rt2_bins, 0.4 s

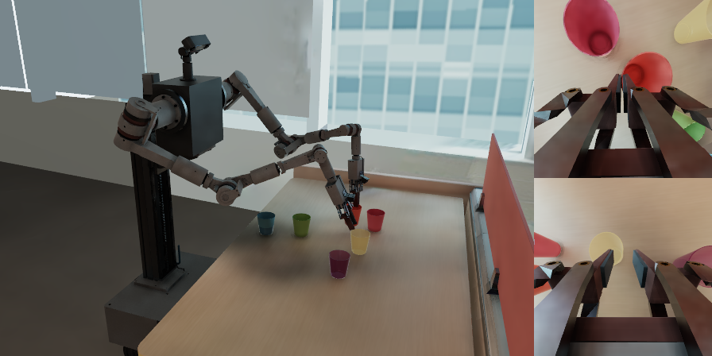R 753 -40 140, 41 12 -90, 0 -99 -14, 28. L 720 213 119, 10 -16 -98, -25 -96 13, 3. Base. Head 0 56. Camera 1039 -1656 911, -34 88 -34, 93 36 0

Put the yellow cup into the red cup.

0 128 136 129 129 128 128 165 128 128 128 128 128 128 255 128 128 129 128 128
